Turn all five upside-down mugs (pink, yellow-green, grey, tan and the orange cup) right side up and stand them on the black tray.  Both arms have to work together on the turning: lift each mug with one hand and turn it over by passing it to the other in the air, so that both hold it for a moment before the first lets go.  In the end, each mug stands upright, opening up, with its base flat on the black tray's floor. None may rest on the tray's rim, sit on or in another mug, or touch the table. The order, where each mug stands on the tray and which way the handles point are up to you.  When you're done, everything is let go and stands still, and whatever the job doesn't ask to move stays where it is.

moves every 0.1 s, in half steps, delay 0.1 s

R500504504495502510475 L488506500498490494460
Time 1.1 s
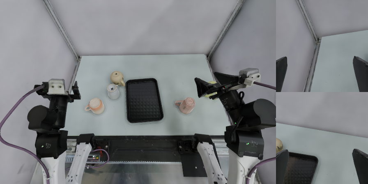C560 R561606327469485594595505532087 L416616330490487599595529513087

R501508509491504523475 L476512499495482489460
R481520519479498542482 L475526506491476475467
R462532527469490558500 L478540514487474461494
R437550538456480571500 L507562536478478440500
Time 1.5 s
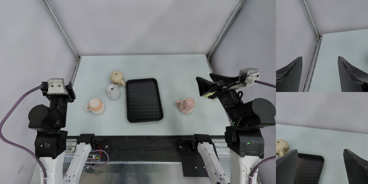C560 R558608328466487593591520536062 L415618330484491598596522517044

R425558546444478579500 L530582554471482426500
R415562550438480581500 L559602574460484416500
R410554549439480582500 L576612584453482412500
R410550549439484580500 L581612588451474420500
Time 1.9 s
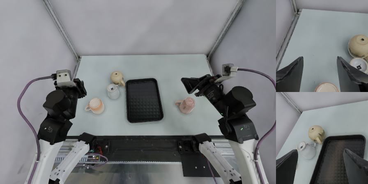C560 R546620335456504590575556535062 L424632340484515598599499517044

R412548547438488578500 L585606591451470427500
R407544548437490576500 L581598586456464443500
R404544547435492573500 L573592584458458453500
R402548547434496567500 L566586581464456471500
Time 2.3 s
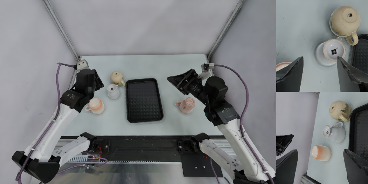C560 R531636344446524581547588506062 L439657358481555581591480535044

R403552546433498562500 L561578580469454482500
R411550539442500550500 L555574579473454496500
R423542533451500539500 L550574577477454505500
R445524521472500523500 L547572577484458515500
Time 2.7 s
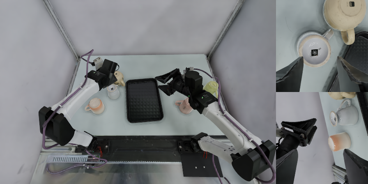C560 R518652352441541569528591470062 L451674372470572563583487555044

R461508513487498513500 L547570577488462522500
R475480506502496511500 L543556570494472523500
R483466504508496509500 L539546565498478523500
R486462504511496510500 L526522545502486518500
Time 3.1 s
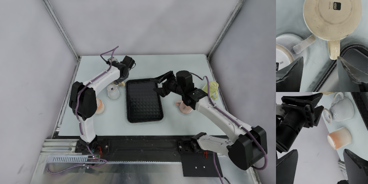C560 R515658353440547565526588461062 L462689385457574552576499565044

R488462503512496507500 L520504535505492511500
R488462503512498507500 L504486517505496508500
R489462502512498507500 L495474508507496507500
R489464502512498507500 L491474504507496507500
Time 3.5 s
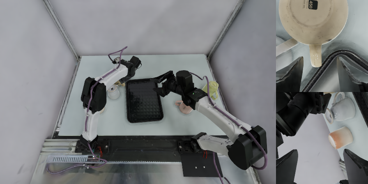C560 R514657353439546565525589462062 L465693389455573551575501566044

R492468503509498506500 L489474502507496507500
R495472503508498505500 L489474502507496507500
R498480501 L489474502507496507500
R499490498 L492476503506496506500
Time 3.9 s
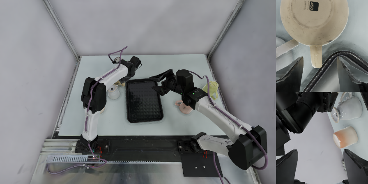C560 R513653354438541566523591466062 L464692389453572551575502566044

L496480500505498504500
R502502496 L496488500
R502502496 L496494498
R502502496 L499496498
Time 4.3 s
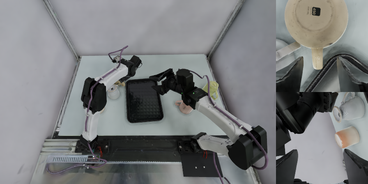C560 R513653354437541566523591466062 L464690390451570552574502567044

hold
hold
R502504499
R502506499
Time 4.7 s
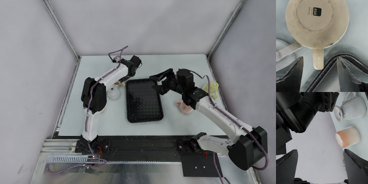C560 R513652354437540567523591467062 L464690390451570552574503567044

R502508499
R502506499
R502508499 L506506506506498494500
R502508499 L512514511511498491500
R502506499 L514538510511498491500
R502508499 L513558506509500492500
R500506500 L505564508507502496500
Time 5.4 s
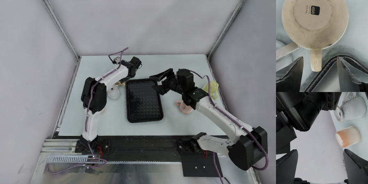C560 R513652354437540567523591466062 L464695390451570553574501568044

R500506500 L497562514503502498500
R500506500 L492548517
R500504500 L485542517500500500500
R500504500 L484540508494502502500
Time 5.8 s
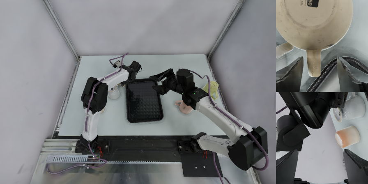C560 R513653354437541566523591466062 L464701390452569554574498567044

R500504500 L480538506492500503500
R500504500 L482538502492500503500
L487540499492500503500
L491540497491502504500
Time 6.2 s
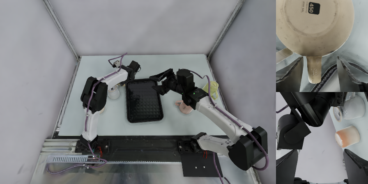C560 R513653354437541566523591466062 L463701391452569555573497568044

L491538497491502504500
L491538497491502504500
L491536497492502503500
L493536497492502503500
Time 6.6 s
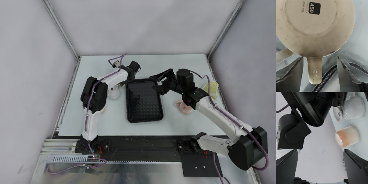C560 R513653354437541566523591466062 L463702391452569554574498568044

L493530497494500502500
L500516500
L503504501
L504496500
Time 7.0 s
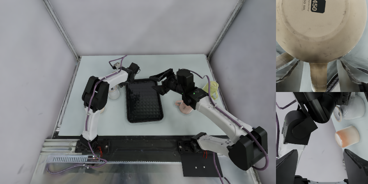C560 R513653354437541566523591466062 L461706391451570552574502568044

L503494501
L503494501
L503494501
L500494500
L500494500
L500494500
L500494500
L500496500
L500494500500500500460
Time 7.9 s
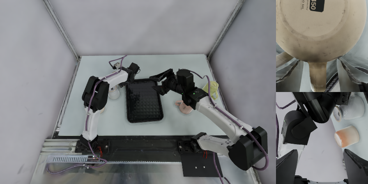C560 R513653354437541566523591466062 L462707391451570552574502567044

L500496500500500500460
L500496500500500500470
L501494502500500500484
L501494502500500500484
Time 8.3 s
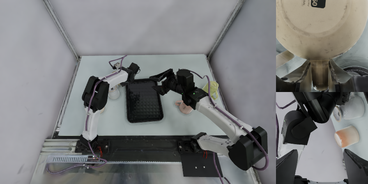C560 R513653354437541566523591466062 L462707391451570552574502567017

L501494502502500499484
L497492502498502501490
L494490502497502502490
L486478504493502504490
L480468506490502507490
L483446496486500504490
L491426489487500501490
L521394474487502475490
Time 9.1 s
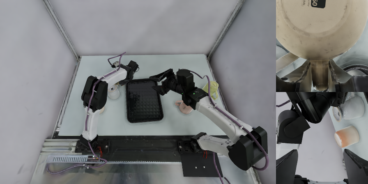C560 R513653354437541566523591466062 L460702390452574546574506567017

L547372458486504452490
L571344447488506422490
L587310444495504396490
L591292441502504385490
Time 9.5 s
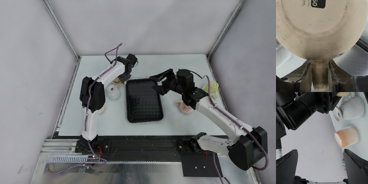C560 R513653354437541566523591466062 L467692384470588538576498565017

L592292440506502380490
L592310436504504381490
L595328434501508380490
L595346429498510382490
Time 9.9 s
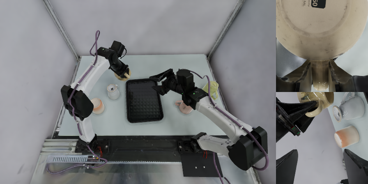C560 R513653354437541566523591466062 L477662374522590537561458567017

L593346430500510381490
L594344428502508385490
L591336420506508387490
L583350418510508405490
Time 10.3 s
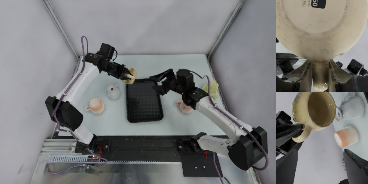C560 R513653354437541566523591466062 L485651361558575531535443574017

L577368420512508423490
L561398437516512447490
L550426449518514465490
L534440476517514475490
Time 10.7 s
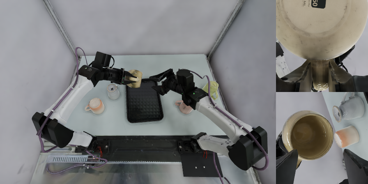C560 R513653354437541566524591466062 L491643350573561530521438575017

L525448491518510479490
L521446499520510480490
L521446499520510480490
L521446499520510480490
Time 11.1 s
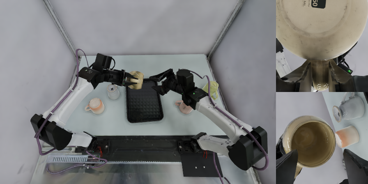C560 R513653354437541566524591466062 L491643349573561530521438576017

L521446499520510480490
L519448497519510481490
L518454498518510484490
L514464500513506487490
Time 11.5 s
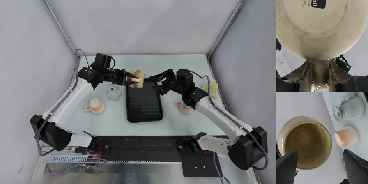C560 R513653354437541566524591466062 L493639348577556530519434573017

L509476503511504491490
L504488507507500496490
L500496507
L499502506
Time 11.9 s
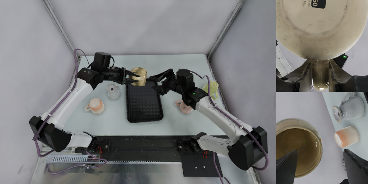C560 R513653354437541566524591466062 L494636348580551531518430569017

L498504504
L497506502
L497506502
L497506502
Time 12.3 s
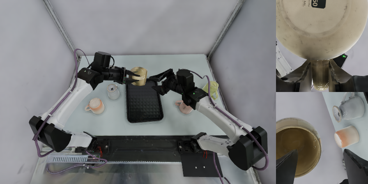C560 R513653354437541566524591466062 L494636348580551531518430569017

L497502502
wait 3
R489496505503498501500
R477494508506496501500
R457496514506492501500
R443492518508488502500
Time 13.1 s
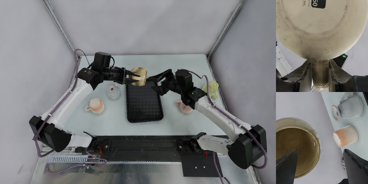C560 R511655354437542565525590465062 L494636349580551531518430569017

R439488520509492503500
R440478522510498505500
R451468517513500506500
R465462516512502507500
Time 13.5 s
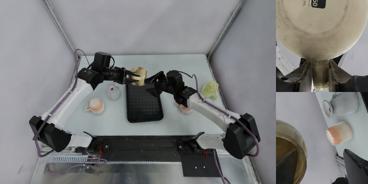C560 R501662354434546559530589465062 L494636349580552532518430569017

R479460516510504508468
R486460516507504507468
R491460515507504507476
R494470513503504505500 L502494503
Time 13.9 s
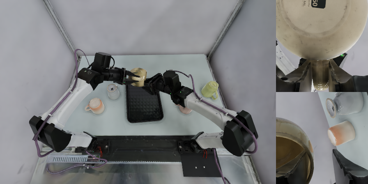C560 R499660354433544560529590467031 L494637348579553531518431570017

R496472512503504505500 L502494503
R496472512503504505500 L502494503
R496470512505504504500 L501494502
R497474509503504505500 L501494502
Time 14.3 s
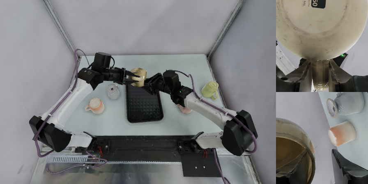C560 R499659355433543560529590467030 L494637348579553531518431570017

R499480506 L501494502
R499492503 L501496502
L503496501
L503496501
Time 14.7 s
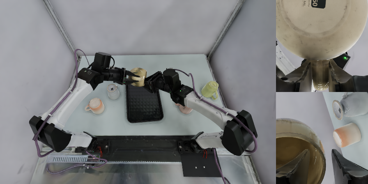C560 R498657356433542562527591468030 L494637348579552531518431570017

hold
hold
hold
hold
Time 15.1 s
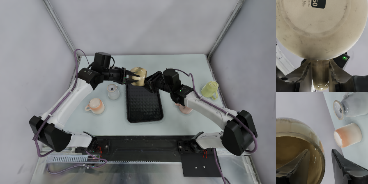C560 R498657356433541562526591468030 L494636349579552532518430569017

R501500497502498499469
R501500497502498499469
R501500497502498499480
R499498498503498501492
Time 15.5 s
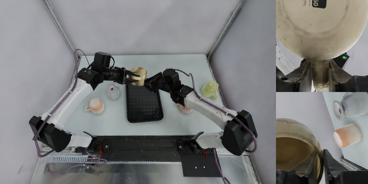C560 R499657356434542562527591467008 L494636349579552532518430569017

R499498498503498501492
R499498498503498501492
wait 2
L500500500500500500527
L500500500500500500527
L500502500498500501525
R498492501 L499518498492500505500
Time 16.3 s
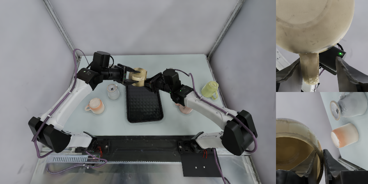C560 R499658356434543561529590467008 L494633349581548534516426566043

R498490501 L500526500489500505500
R498490501 L500526500489500505500
R498490501 L500526500489500505500
R497490502 L490526485484502508500
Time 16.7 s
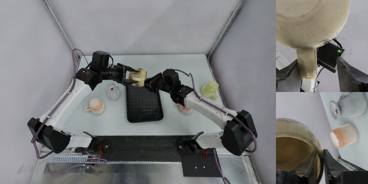C560 R499659356434543561529590467008 L494633349581548534516427566043

R497488502 L481526467480506510500
R498484504 L456508447488508515500
R498484504 L437490429499512520500
R501500502509488492492 L401520461524514544540
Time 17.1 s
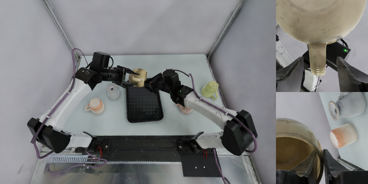C560 R499659356434543562529590467008 L491635344579555528522433571043

R504516500513476480492 L375556495543516567540
R518540512521462458492 L370600538551512591532
R530556524526452440492 L374630567549506606506
R546560546533448426492 L389626579547504610500
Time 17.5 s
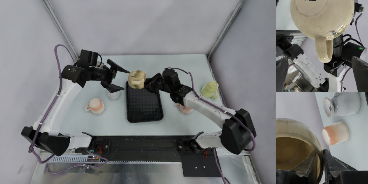C560 R499663356432547556544587479008 L476640347562568540545428553086

R555554552538442418492 L393614585549502609500
R554546551538440416492 L398598585550502608500
R553542549536438415492 L403586586554502606500
R553542545533440415492 L413586587554502606500
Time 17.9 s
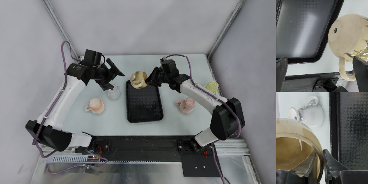C560 R505669368439560552574566510008 L464653357530578556576445536086

R557542544533442415492 L417582589556500605500
R561542546534444412492 L419586585554500598500
R563540550534446412492 L422590579551500593500
R562536555534446412492 L429594560536500574500
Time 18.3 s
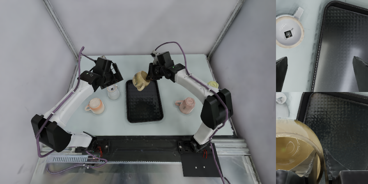C560 R508673377450570551585530542008 L457669366501570571595477522086

R558534557535448411492 L440592543525500558500
R554536558535448413492 L452580521509498540500
R550538558534450416492 L460574500497496525500
R539542549526458429492 L468548495495494518500
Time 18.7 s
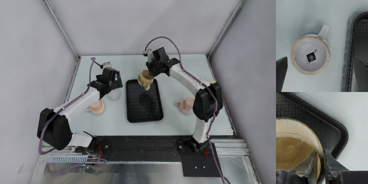C560 R514678389464574557577488563008 L452682369490565575598495518086

R527544542519466440492 L474532493497494514500
R520540523507480462492 L476522496499494513500
R514536507499490479492 L475522495499494513500
R512518497495496489492 L475524495498494511500
